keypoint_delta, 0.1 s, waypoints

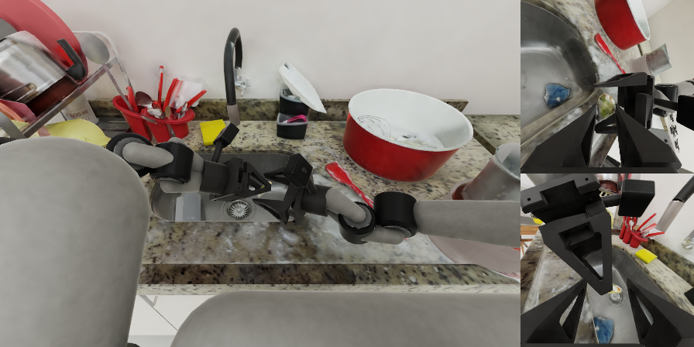R 9 370 323, -88 21 42, 37 -24 90, 61. L 4 360 317, 82 52 24, 57 -71 -41, 28. Base. Camera 476, 0 71 71, 100 0 0

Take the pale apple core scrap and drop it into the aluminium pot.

R501502500498501496500498504 L500500500497504501502498497 B500500500
